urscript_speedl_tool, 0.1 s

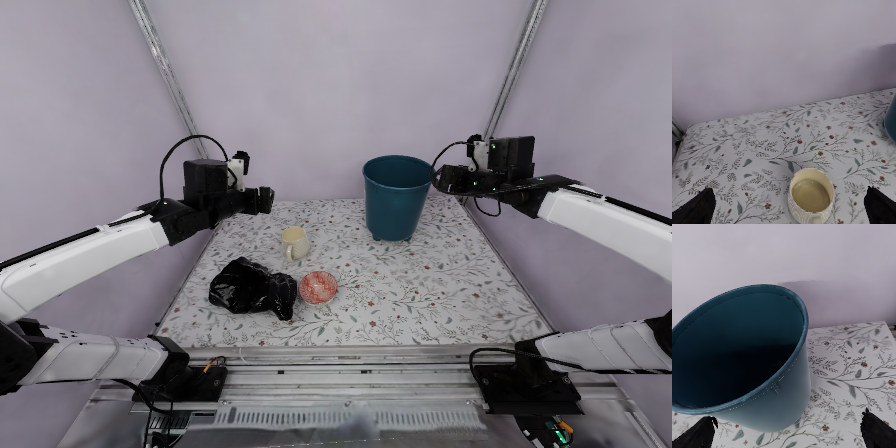R 311 331 574, -17 37 91, 97 21 9, 94. L -238 332 540, 17 34 92, 98 5 -20, 94. Camera 650, -3 64 76, 100 4 0

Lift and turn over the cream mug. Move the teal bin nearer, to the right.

speedl(in_tool([0.019, -0.055, 0.018, 0.18, -0.20, -0.33]), a=5) # right
rq_move(109) # right
speedl(in_tool([-0.107, 0.049, 0.051, 0.06, -0.23, -0.08]), a=5) # left
rq_move(107) # left
